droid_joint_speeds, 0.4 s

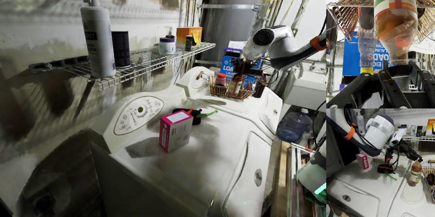R joints -2 -14 -27 -142 -92 142 115, 455 -352 254, 27 -77 -58, 95 32 2, 31. Camera 289 691 499, 48 -72 -51, -81 -58 6

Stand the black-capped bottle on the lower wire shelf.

[0.19, -0.33, 0.20, 0.10, 0.45, -0.09, -0.65, 1.00]
